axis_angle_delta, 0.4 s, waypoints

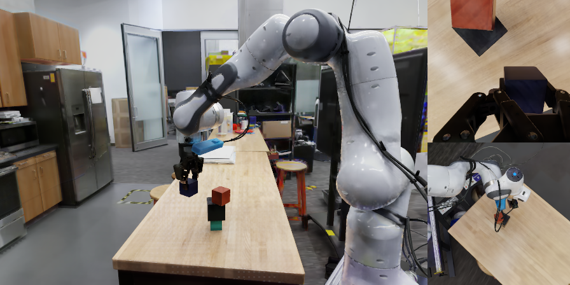R 582 -3 180, 1 -2 -100, -6 100 -2, 50. Camera -75 641 529, 63 -75 -20, -77 -64 0

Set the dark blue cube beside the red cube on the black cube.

position: -2.1 -6.9 -0.7; rotation: 0.42 0.22 -0.88 3.6; gripper: 1.1
